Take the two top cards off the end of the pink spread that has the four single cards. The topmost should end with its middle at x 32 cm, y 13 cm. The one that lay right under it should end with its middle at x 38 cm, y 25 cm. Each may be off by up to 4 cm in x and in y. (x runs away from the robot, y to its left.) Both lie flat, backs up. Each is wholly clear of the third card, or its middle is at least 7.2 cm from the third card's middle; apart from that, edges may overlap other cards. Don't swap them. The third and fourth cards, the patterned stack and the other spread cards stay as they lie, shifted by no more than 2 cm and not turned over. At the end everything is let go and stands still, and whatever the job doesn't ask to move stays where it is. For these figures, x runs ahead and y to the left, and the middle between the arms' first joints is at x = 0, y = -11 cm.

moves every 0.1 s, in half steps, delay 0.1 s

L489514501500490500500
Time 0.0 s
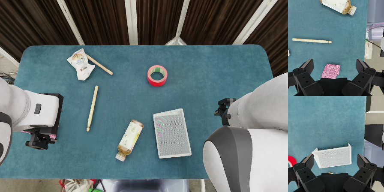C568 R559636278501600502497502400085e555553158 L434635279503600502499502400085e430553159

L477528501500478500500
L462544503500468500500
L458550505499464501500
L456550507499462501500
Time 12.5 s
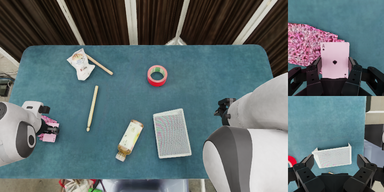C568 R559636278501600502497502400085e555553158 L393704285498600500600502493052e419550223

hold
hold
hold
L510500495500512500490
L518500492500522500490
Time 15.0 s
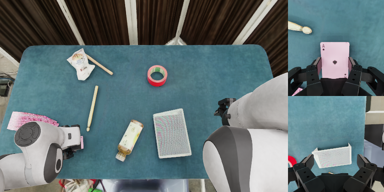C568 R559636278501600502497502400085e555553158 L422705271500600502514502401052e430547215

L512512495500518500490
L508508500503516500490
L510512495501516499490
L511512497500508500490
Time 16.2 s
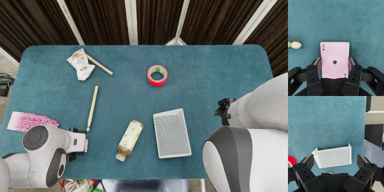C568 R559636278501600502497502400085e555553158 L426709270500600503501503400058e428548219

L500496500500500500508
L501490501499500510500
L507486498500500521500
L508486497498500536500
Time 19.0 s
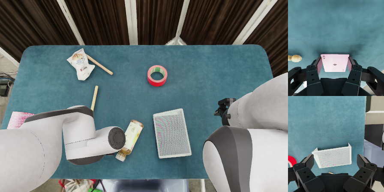C568 R559636278501600502497502400085e555553158 L432708270442582499501500400052e438551227

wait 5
L501498499
L501494499
L501488499500500492490
L501482499499500486490
L497476497500500479490
L498474496499500475490
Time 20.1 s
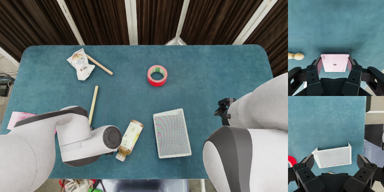C568 R559636278501600502497502400085e555553158 L432706271448585500501500400052e437550223

L503484497499500483490
L498492496
L503502497
hold
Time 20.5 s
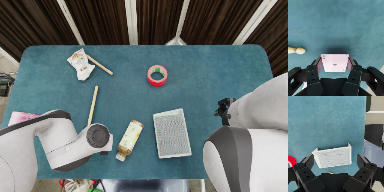C568 R559636278501600502497502400085e555553158 L432704270456590499501500400052e435547216

hold
hold
hold
hold
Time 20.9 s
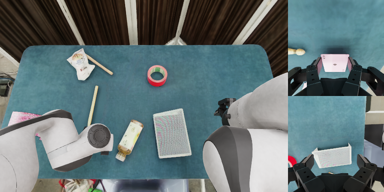C568 R559636278501600502497502400085e555553158 L432703270456590499501500400052e435547215

L501490501501500487490
L503482503500500476490
L500474500501500463490
L498474496499500459490
L505478497499500459490
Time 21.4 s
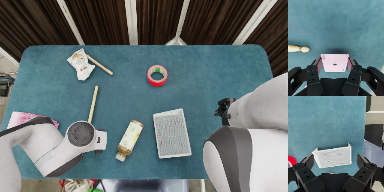C568 R559636278501600502497502400085e555553158 L432699271476597500501501400052e433546207

L506478500499500459490
L509480502499500459490
L507482501501500457490
L506484500499502459490
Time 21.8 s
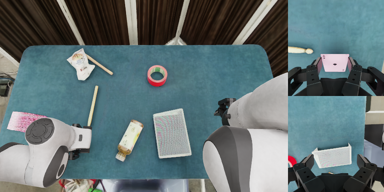C568 R559636278501600502497502400085e555553158 L433695271504600500501500400052e428545198

L507484501499502459490
L507486504501500457490
L503488505502500459490
L504490504502500459490
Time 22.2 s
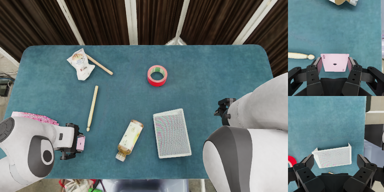C568 R559636278501600502497502400085e555553158 L434692271529596500501500400052e421545196

L503490505501500460490
L503494508501500460490
L502498507501500460490
L502502507501500460490
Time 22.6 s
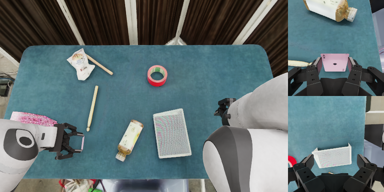C568 R559636278501600502497502400085e555553158 L435690272558581500501500400052e419547203

L499502507501500460490
L498506509501500460490
L500506508502500462490
L499510507502500462490
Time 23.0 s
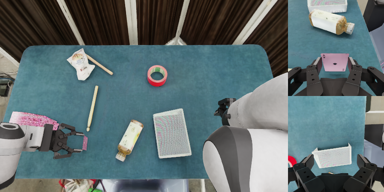C568 R559636278501600502497502400085e555553158 L436690272577564500501499400052e426549221

L497510506502500462490
L496512507501500463490
L496514510500500467490
L499512510502498477490
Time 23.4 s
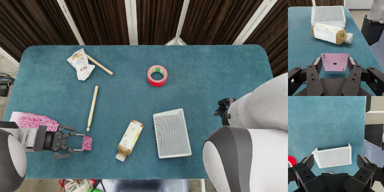C568 R559636278501600502497502400085e555553158 L436692272592538500500499400052e431563247

L499512507502498480490
L499512504503500479490
L496510504502500486490
L493510505
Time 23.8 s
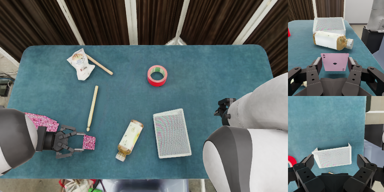C568 R559636278501600502497502400085e555553158 L436695273597525500500499400052e428571256

L500498506
hold
L497504500
L497504500
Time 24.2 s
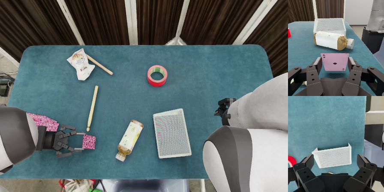C568 R559636278501600502497502400085e555553158 L436694273597526500500500400052e427573257

hold
hold
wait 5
L500500500500500500533
L500500500500500500533
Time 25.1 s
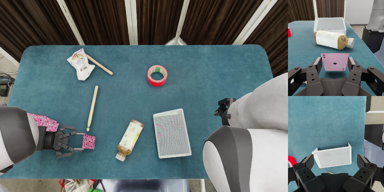C568 R559636278501600502497502400085e555553158 L436695273597526501501500400052e427573257

L500500500500500500533
L500500500500500500525
L500500500500500500517
L500500500500500500509
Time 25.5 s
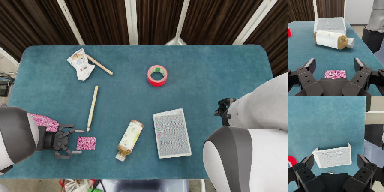C568 R559636278501600502497502400085e555553158 L436695273597526501501500400085e427573257

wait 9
L500498500
L500496500
L493490502496494504493
L489484503492490509493
L481478507487482518500
